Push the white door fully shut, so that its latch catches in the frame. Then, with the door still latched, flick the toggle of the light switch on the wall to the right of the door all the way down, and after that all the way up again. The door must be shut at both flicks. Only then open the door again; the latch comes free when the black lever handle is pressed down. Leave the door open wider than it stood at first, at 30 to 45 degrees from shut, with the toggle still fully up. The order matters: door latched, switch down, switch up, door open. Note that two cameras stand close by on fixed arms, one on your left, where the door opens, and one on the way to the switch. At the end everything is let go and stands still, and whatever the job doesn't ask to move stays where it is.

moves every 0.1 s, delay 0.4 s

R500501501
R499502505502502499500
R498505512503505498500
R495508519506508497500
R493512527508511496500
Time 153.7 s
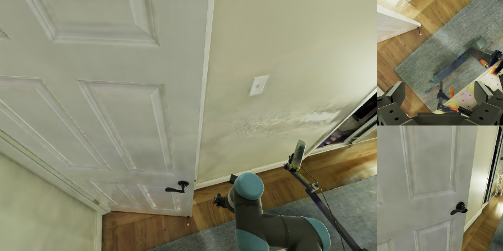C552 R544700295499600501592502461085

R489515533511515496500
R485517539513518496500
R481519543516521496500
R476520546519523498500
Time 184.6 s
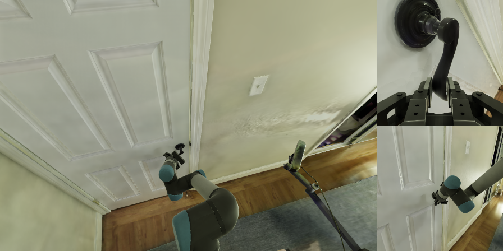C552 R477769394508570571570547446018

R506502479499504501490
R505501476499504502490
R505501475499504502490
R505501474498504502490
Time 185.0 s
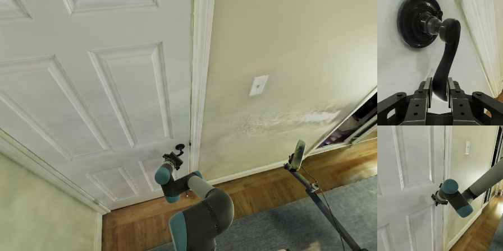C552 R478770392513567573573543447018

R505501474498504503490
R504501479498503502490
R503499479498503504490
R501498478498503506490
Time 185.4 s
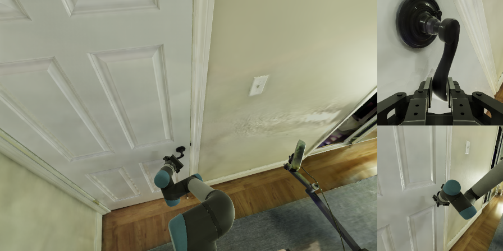C552 R479769386515568572570545444018

R501497477498504509490
R500496475498504510490
R500495475497504511490
R500496479498503509490
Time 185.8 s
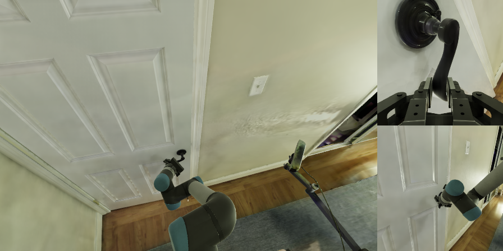C552 R479769382514569571566546441018

R500496479498503510490
R499495479498503510490
R499495477498503511490
R499494476497504511490
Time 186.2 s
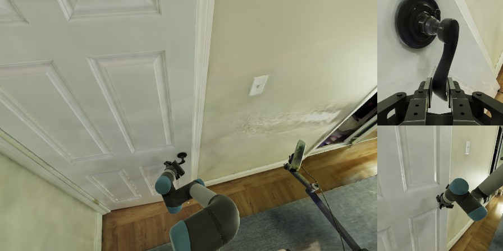C552 R479768377511571570561551439018

R499494475497504512490
R499495480498503509490
R499495479498503510490
R499495479498503510490
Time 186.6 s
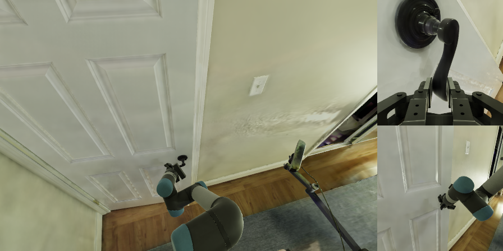C552 R479767371506573568554555437018

R499494477498503511490
R499494476498503512490
R499494475498503512490
R499495480498503510490
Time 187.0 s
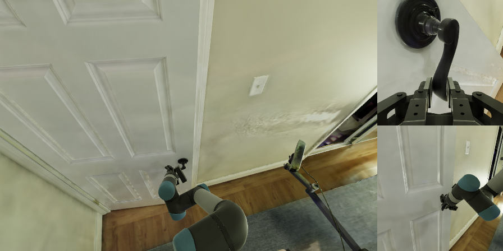C552 R479765367502574567548558435018

R499494480499503510490
R499494480499503510490
R499493478499503511490
R499493477499504512490
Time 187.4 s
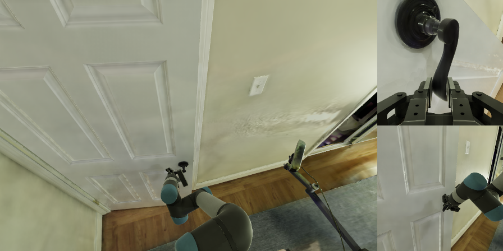C552 R478764362497575567541562433018

R498492476499504512490
R499493481499503510490
R499493481499503510490
R499493480499503510490
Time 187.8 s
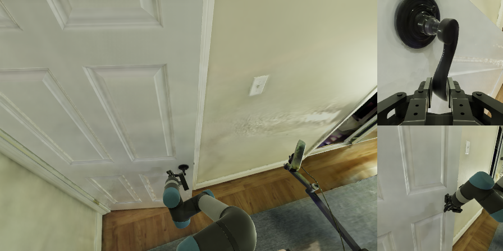C552 R478763357493575566534564431018

R499492478499503511490
R498492477500504512490
R498491476500504512490
R499493481500503510490
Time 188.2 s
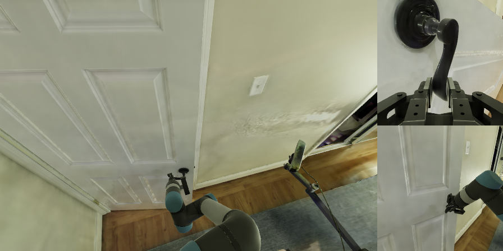C552 R478761352488574566526567430018

R499492481500503510490
R499492481500503510490
R499491479500503511490
R498491478500504512490
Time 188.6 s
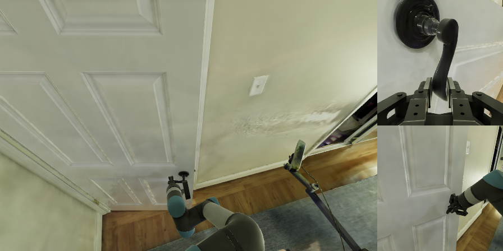C552 R477760347483573566517568429018

R498490476500504512490
R499492481500503510490
R499493481500503508490
R498494480501503507490
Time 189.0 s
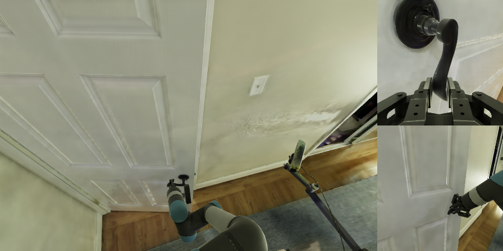C552 R477758342478571567509570429018

R498494478501503506490
R498494477501504506490
R498494476501504506490
R497493475501504507490
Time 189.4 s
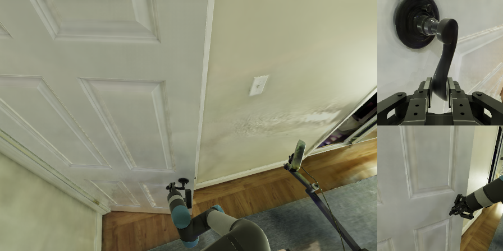C552 R476757337475569568501570429018

R498494480501503505490
R498495480500503504490
R497496480500503502490
R496496479500504501490
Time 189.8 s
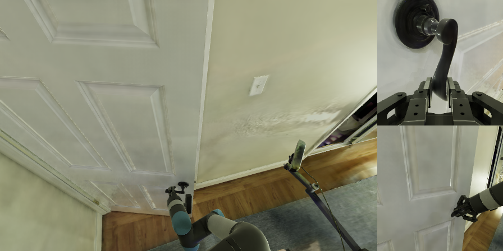C552 R476756332474568569496570429018

R496497477500504501490
R496497476501504500490
R495497475501504500490
R495497475501504500490
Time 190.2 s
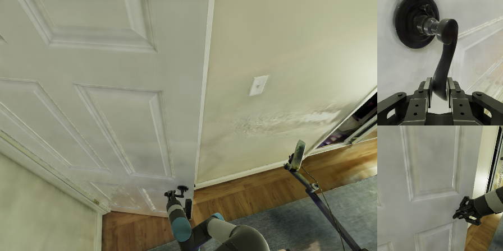C552 R475756328474567569493570429018

R495497476501504500490
R495497476500504501490
R495497476500504501490
R494497476500504501490
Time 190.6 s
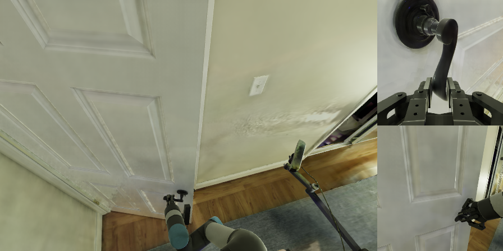C552 R474756322476567570490570430018

R494497476500504500490
R494497476500504500490
R493497475500504500490
R493497475501504500490
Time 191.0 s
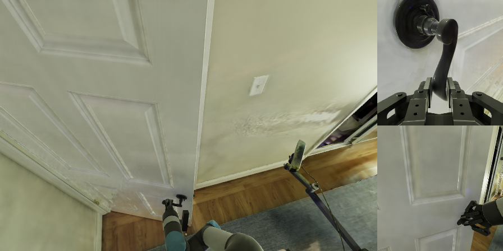C552 R473756316478567571488570430018

R493497476501504500490
R493497476501504500490
R493497477500504500490
R492497476500504501490
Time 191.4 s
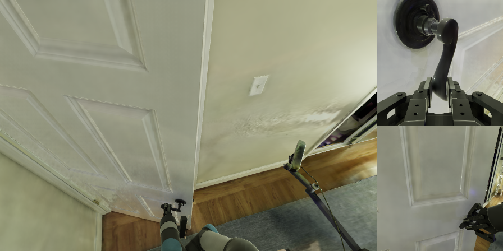C552 R472756311481567572485570430018

R492497476500504501490
R492497476500504501490
R492497476501504500490
R492497476501504500490
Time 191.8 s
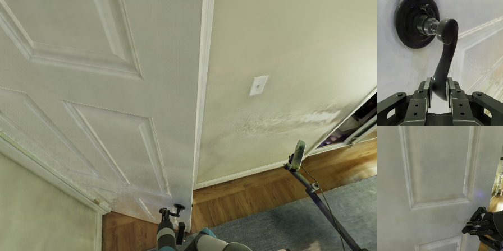C552 R470756305484567572483570431018

R492497477501504500490
R493497480500504500490
R493497482500503500490
R495497488500503500522
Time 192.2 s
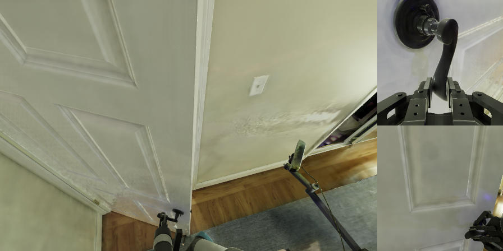C552 R468756299486567573481570432018

R497497492500502500522
R498497496501501500522
R499497498501500501522
R500497499501500501521
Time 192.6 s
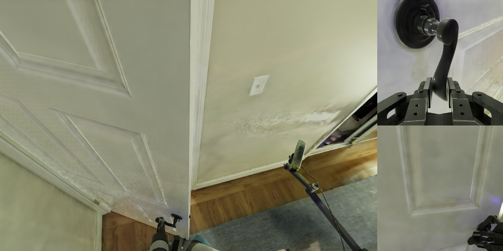C552 R466756294489567573479570432018

R500497500500500501505
R500498500
hold
hold
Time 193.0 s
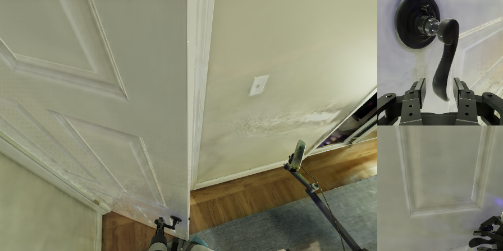C552 R466756294489567574478571433040

hold
hold
hold
hold
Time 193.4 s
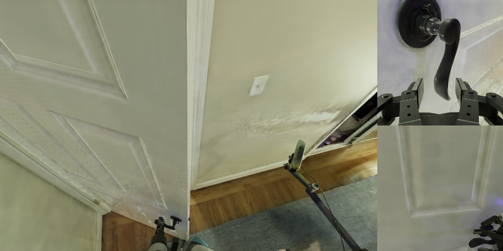C552 R466755294488567574478570433040

R502490489
R504480478
R506469466500500500540
R507461456501500500540
R506468464501500500540
R504477473501500500540
R502487484500500499536
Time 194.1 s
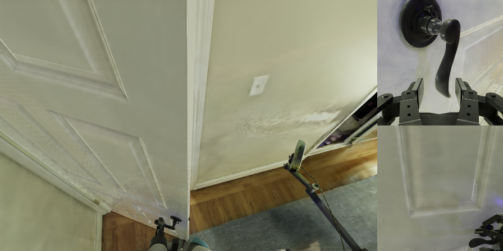C552 R466752291488567573477570432040

R501493492500500499521
R500497496500500499506
R500498498
hold
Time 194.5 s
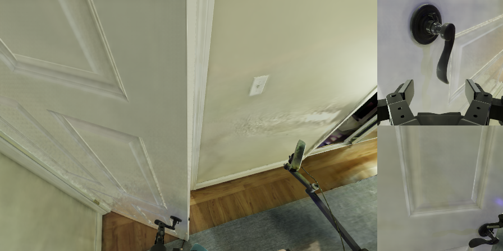C552 R468745283489567574477570433079

hold
hold
hold
hold
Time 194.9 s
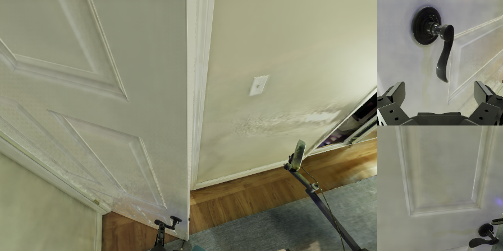C552 R468744282489567574478571433085

hold
hold
hold
hold
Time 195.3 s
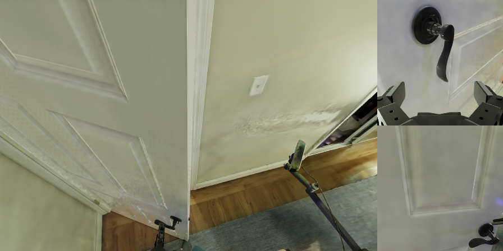C552 R468744282489567574478571433085

hold
hold
hold
hold
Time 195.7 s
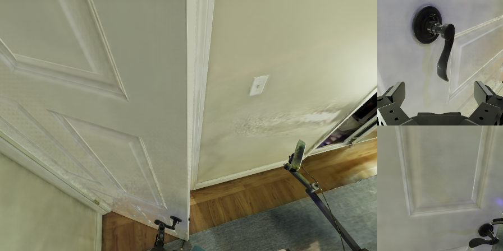C552 R468744282489567574478571433085

hold
hold
hold
hold
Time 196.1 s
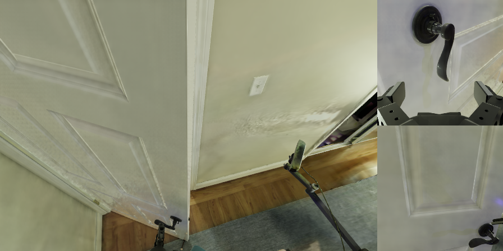C552 R468744282489567574478571433085

done
